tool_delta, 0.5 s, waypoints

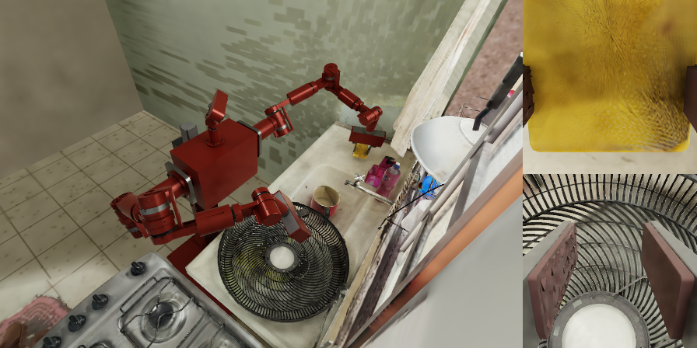R 161 806 534, 54 82 19, 35 -1 -94, 32. L 545 953 1121, 7 98 20, 95 0 -32, 63. Base. Head 42 34. Camera 997, 0 71 71, 100 0 0

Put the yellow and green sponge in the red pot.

R500500500500500500499 L503501484500500500459 B500500500 E499500
